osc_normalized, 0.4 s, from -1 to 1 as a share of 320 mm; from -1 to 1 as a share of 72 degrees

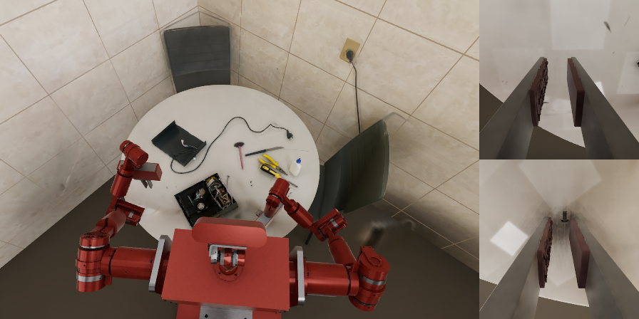R 262 -132 12, 1 0 -100, 80 -60 0, 14. L 387 411 80, -4 -1 -100, -2 -100 1, 16. Camera -119 -17 1225, 51 2 -86, 7 -100 3

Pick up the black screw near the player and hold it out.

[0.007, -0.005, 0.002, -0.002, 0.000, 0.005, 0.70, -0.001, -0.001, 0.000, 0.000, 0.000, 0.000, 0.69]
